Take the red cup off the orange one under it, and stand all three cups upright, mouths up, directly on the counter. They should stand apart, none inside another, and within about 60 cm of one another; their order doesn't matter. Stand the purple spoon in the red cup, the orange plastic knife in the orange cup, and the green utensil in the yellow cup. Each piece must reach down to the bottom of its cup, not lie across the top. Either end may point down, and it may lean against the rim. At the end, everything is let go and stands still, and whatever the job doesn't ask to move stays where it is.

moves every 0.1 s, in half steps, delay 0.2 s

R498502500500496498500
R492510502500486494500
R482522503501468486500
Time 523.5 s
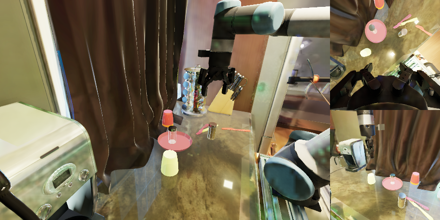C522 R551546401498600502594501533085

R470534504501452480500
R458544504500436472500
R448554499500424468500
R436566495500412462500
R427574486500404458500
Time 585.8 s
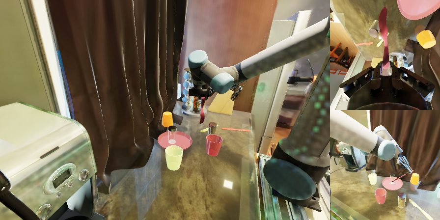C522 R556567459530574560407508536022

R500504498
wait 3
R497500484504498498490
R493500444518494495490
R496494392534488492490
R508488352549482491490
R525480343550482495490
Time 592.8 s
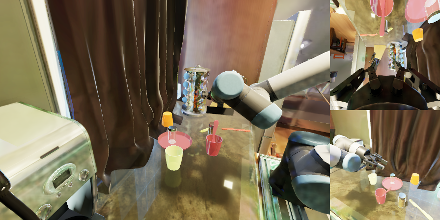C522 R561554422522542588403500524056

hold
hold
R498504506496500500500
R495520524488504501500
R493542552478510503500
R494566578468518504500
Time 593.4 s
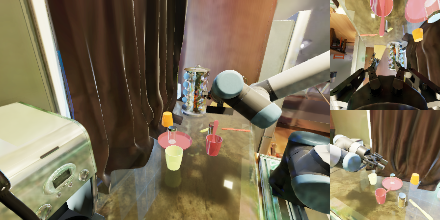C522 R560555423522543587403501524056

R499586598458524508500
R510602613451530513500
R523612623445536519500
R539618626442540527500
R553616623444544533500
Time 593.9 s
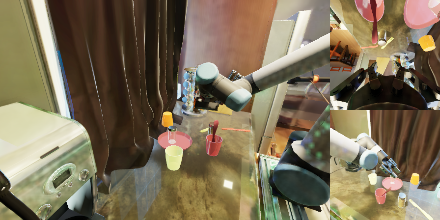C522 R561575446532572561410504543056

R566610618448546539500
R572598610452548541500
R575584600458548544500
R573570586466544542500
R568554570476538537500
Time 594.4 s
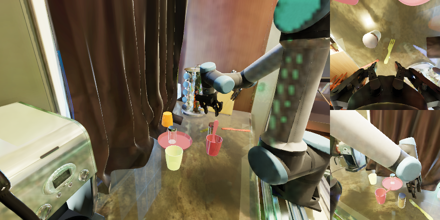C522 R576599472519597515430503571056

R555538553482530529500
R534524532489520517500
R515512515494508508500
R504504502
hold
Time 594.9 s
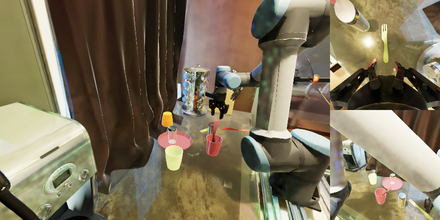C522 R586607484500600500446500584056

hold
hold
R500514500500500500487
R500526500500500500487
R500534500500500500489
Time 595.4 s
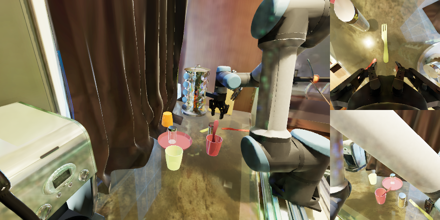C522 R586607484500600500446500584054

R500536498
R500534496
R500534496
R500534496
R500536496
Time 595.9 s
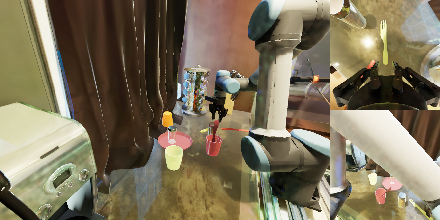C522 R586614484500600500446500584043

R500534496
R500528496
R500522496
R500516496
R500514496
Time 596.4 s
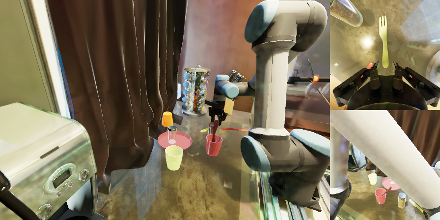C522 R586619484500600500446500584043

R500510496500500500460
R498508496500500500460
R500506494498500500460
R500504494498500500476
R500504494498500500480
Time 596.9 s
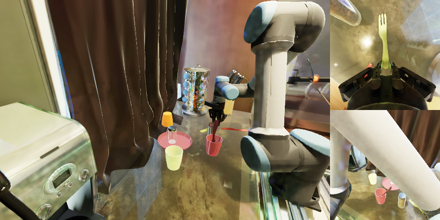C522 R586621484500600500446500584022

R500504496500500500480
R500492496500500500480
R500480496
R500470496
R500468498
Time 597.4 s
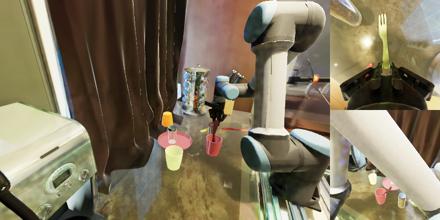C522 R586620484500600500446500584020

R500466500
R500464502
R500474504
R500486504
R500496502
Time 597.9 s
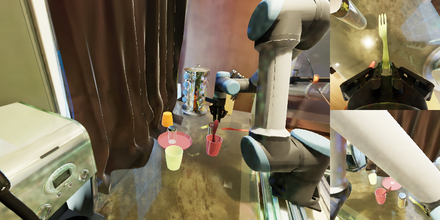C522 R586614483500600500446500584020

R500496502
R500496502
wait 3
R494498500500498500490
R480494497504492504490
R460488492508480508490
R441482485511468513490
R421476478515458515490
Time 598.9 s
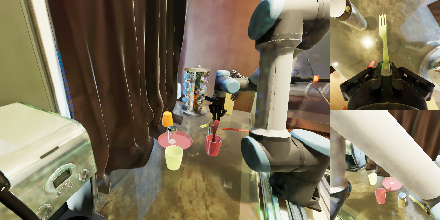C522 R583611483498600502442497582020

R404470469521450517490
R388464458525442519490
R379458445529434522490
R371450433533428522490
R366442421537424522490
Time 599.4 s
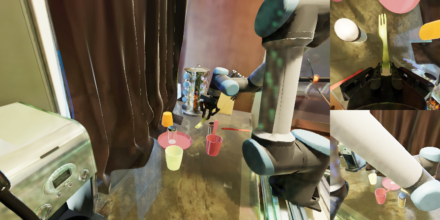C522 R561604476480597515417475549020

R365438406541420522490
R370434391545418522490
R377430377549416523490
R385426366551416523490
R396426356553418523490
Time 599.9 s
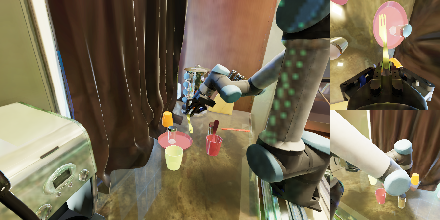C522 R534590457453585524412455487020

R408428349555420523490
R422432344555424523490
R438436344555430523490
R454440349551436523490
R468446358549442523490
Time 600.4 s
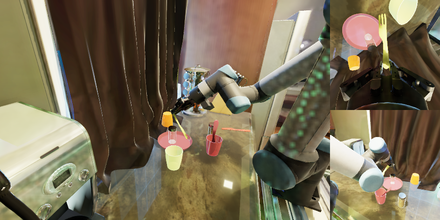C522 R512573424425564517451463421020

R477454369543450520490
R486464383539458518490
R493472405531466516490
R500482430523474511490
R500490456512484507490
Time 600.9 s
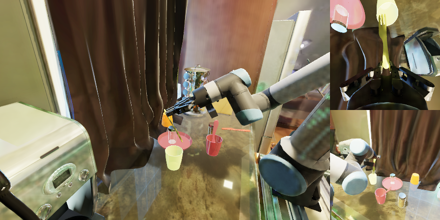C522 R505560393411545502495495400020

R501498478504494502490
R500504492
R500506496
R500506496
R500506496
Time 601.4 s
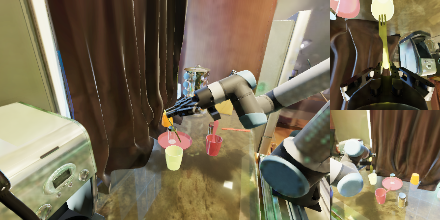C522 R505558388409542499502500400020

R502506498
hold
hold
hold
hold
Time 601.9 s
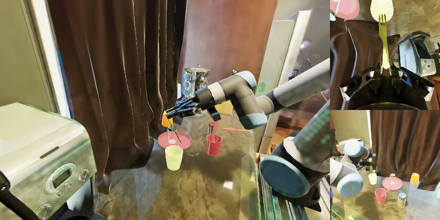C522 R505559387409542498502500400020

R492510500
R486520499
R482528499
R482526501
R482526501
R484520501
R490522501
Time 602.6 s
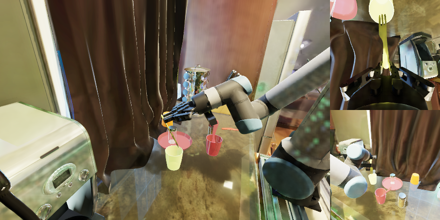C522 R502564387409542498502500400020

R494526502
R496530502
R496520500
R498520500
R500524500
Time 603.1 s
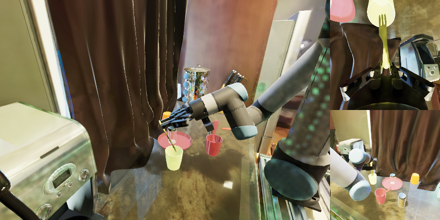C522 R500570387409542498502500400020

R500532500
R500532500
R500524500
R500526502
R498528502
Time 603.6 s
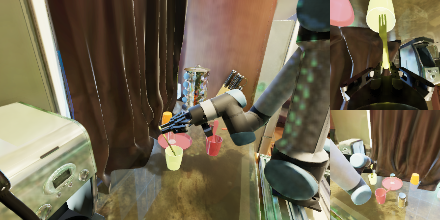C522 R500576387409542498502500400020

R498534502
R500532500
R500524500
R502524500
R504526500
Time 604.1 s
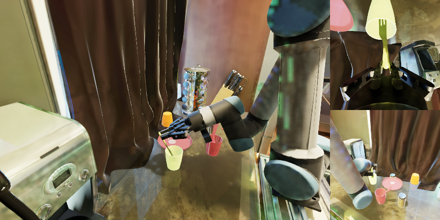C522 R500583387409542498502500400020

R504534500
R504530502
R502518502500500500536
R502504502500500500536
R500498500500500500536
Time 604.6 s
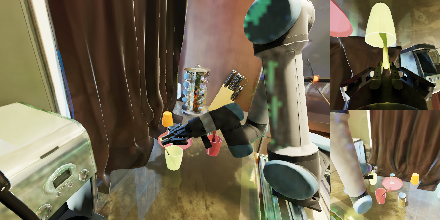C522 R501588387409542498502500400020

R500500500500500500525
R500500500500500500512
hold
R504488500500500500529
R508476500500500500529
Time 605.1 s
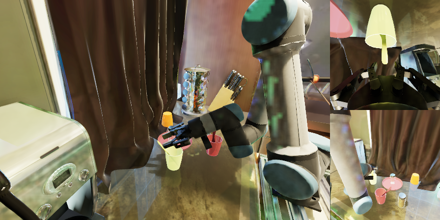C522 R501589387409542498502500400056

R510468501502500500527
R508474500502500500514
R510474501
R510472503
R512468503
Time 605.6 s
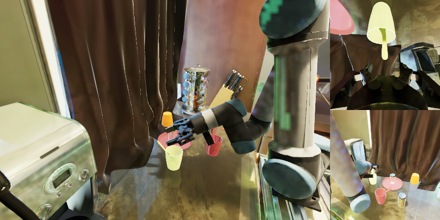C522 R503583387410543498502500400085

R510468501
R512468501
R508474500
R506486500
hold
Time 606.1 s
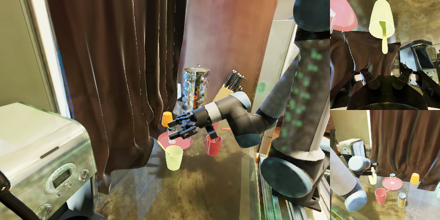C522 R505577387410543498502500400085

hold
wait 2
R497504514498504498500
R489514553494514492500
R482530609487528483500
R479544661483544475500
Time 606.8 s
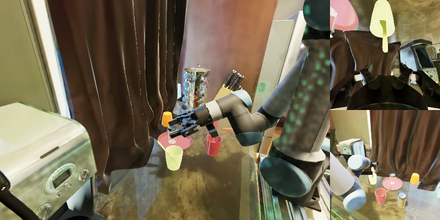C522 R505577390410544501499499400085

R485554699480556469500
R494558722480564465500
R507556731480570465500
R522552726482572465500
R534544712486570467500
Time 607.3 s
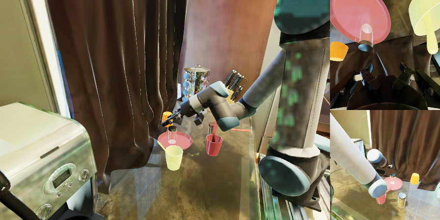C522 R502588434430566528455490411085

R542536689492564471500
R542526657495556478500
R536518616497544482500
R524510571499528488500
R512504533500512494500
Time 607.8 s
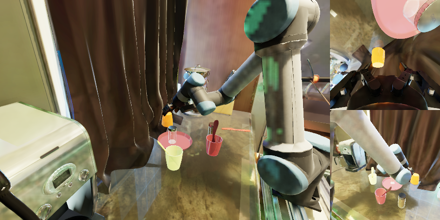C522 R511596475465580549417498444085

R503502510
hold
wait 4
R496510506
R491520514
R489526517
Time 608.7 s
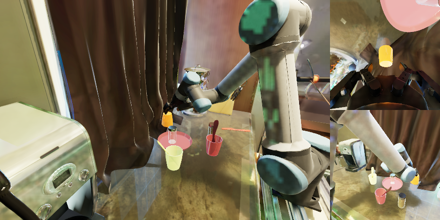C522 R512597479470581550414500448085

R489526517
R491526516
R491526516
R491524516
R489524515
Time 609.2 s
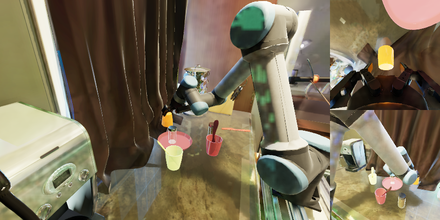C522 R510603483470581550414500448085

R489524515
R489526515
R489526517
R491526516
R493518512
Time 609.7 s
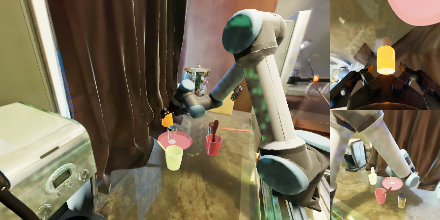C522 R508609486470581550414500448085

R494514508500500500460
R493512510500500500460
R498510506500500500460
R498504504500500500460
R502502498500500500460
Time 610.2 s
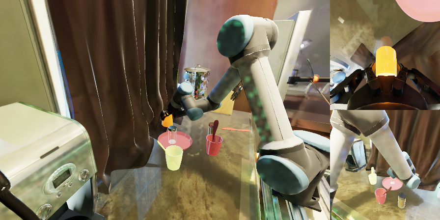C522 R507612489470581550414500448063

R502504498498500500460
R502492496490500495460
R502480496482500491490
R502470496479500487490
R500474498485500489490
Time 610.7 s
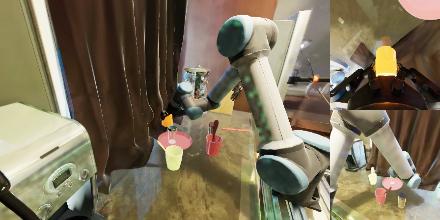C522 R507611489471583548414500448060

R498470500484500491490
R496462500482500491490
R494454502481498489490
R500500500500500500490
R500500500500500500460
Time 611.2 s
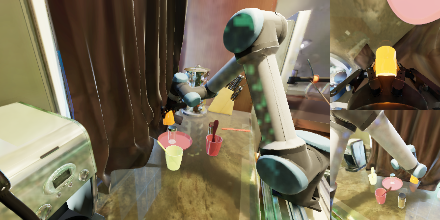C522 R510612487481592534414501449061

R504508496500500500460
R506510494500500500460
R498496500
hold
hold
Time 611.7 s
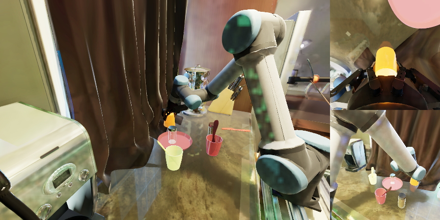C522 R510612487481592534414501449060

hold
R500492498
R502488498
R508480494
R512474493
R512478493
R512478495
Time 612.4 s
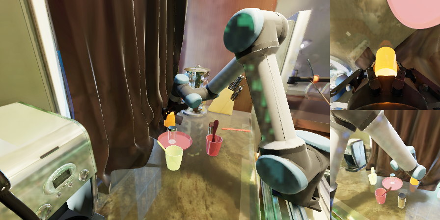C522 R511609486481592534414501449060

R516478495
R520472493
R520472493
R518472493
R518472493
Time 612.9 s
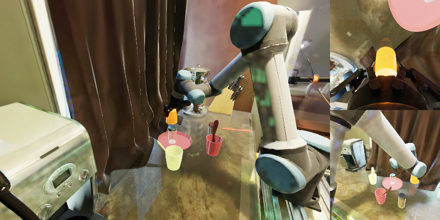C522 R514603485481592534414501449060

R514480493
R508490496
R504498498
hold
hold
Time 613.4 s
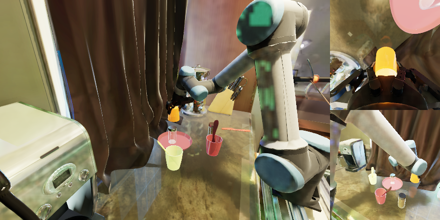C522 R517600484481592534414501449060

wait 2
R504502498498502500490
R510506499492510504490
R518510497484522507490
R528514496477532513490
R534514492469542514490
R541516488463552516490
R545516486457560516490
R549512485455566516490
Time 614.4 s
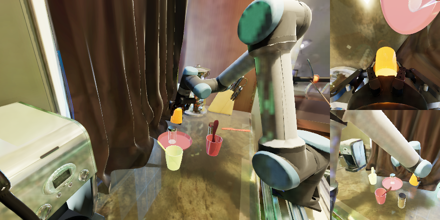C522 R523603482480596519404485475060

R549508481451570515490
R547502479449574513490
R543496478449574511490
R541490480451572509490
R535486482454568507490
